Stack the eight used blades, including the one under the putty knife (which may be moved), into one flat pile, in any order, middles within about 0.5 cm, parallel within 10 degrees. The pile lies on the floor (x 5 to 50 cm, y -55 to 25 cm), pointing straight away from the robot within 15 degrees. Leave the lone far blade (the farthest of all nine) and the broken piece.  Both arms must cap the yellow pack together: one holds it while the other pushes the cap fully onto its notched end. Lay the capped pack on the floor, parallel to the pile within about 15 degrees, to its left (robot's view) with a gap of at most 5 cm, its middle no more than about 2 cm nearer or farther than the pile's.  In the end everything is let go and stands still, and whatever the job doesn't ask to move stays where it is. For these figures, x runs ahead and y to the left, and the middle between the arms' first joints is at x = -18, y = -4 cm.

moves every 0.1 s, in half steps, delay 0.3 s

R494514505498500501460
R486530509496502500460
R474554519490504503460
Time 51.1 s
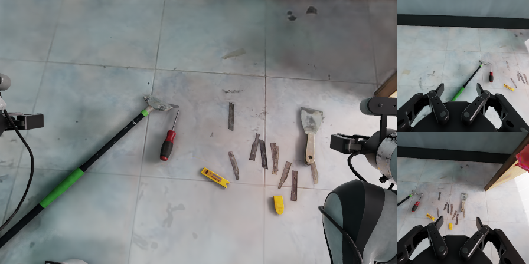C569 R587673314507587549600496491090e552631166 L406677330506588547600497493089e407631179

R462572527487504502460
R463562529490504503473
R456566534490506503482
R453570536489506505495
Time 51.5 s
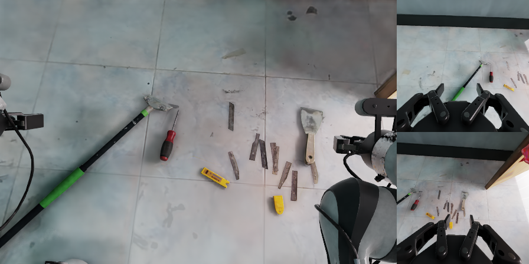C569 R586677314508589546600496491053e553630167 L406677330506588547600497493089e407631179

R449576538489508505500
R457560532492506506500
R457564532492506506500
R456568532490506507500
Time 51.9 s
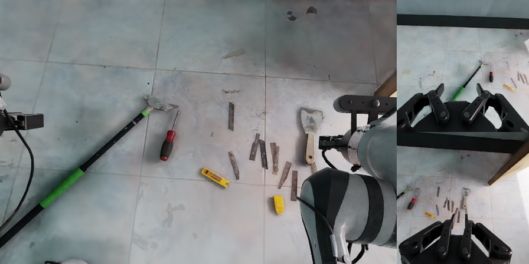C569 R581688317509591539599495490031e553624173 L406677330506588547600497493089e407631179

R450576535490508507500
R457562530492506506500
R455566531492506506500
R453568531490506507500
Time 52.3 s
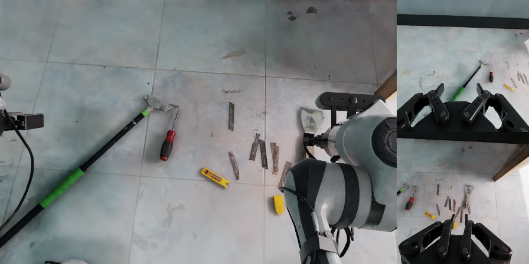C569 R576698321508594534599495488031e554618181 L406677330506588547600497493089e407631179

R448574536488508508500
R455558531492506506500
R455560535490506507500
R452562539490508507500
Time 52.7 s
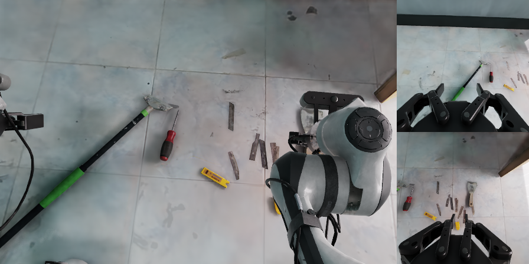C569 R571708324508596528599496486031e555612191 L406677330506588547600497493089e407631179

R447570543488508508500
R454556538490508507500
R453560540490508507500
R452564543488508508500
